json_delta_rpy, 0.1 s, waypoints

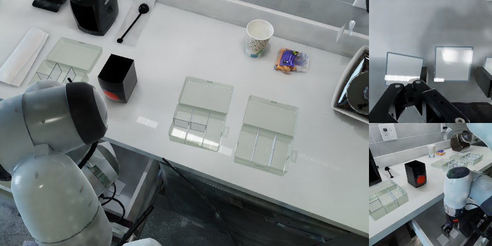R 324 178 -181, -1 0 -100, 22 98 -1, 63. Camera -1 -151 962, 45 4 -89, 9 -100 0

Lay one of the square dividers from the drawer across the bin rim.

{"arm": {"position": {"x": 1.3, "y": 1.1, "z": -4.6}, "rotation": {"roll": 0.3, "pitch": -0.5, "yaw": 0.0}, "grip": 0.75}}
